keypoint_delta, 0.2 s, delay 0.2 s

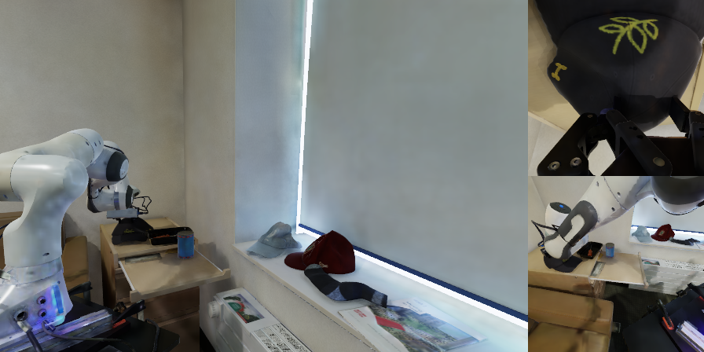R -712 441 1608, -17 80 58, -97 -2 -26, 54. Camera 516, 0 11 99, 100 -2 0

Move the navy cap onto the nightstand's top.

R494517503462495495539498514
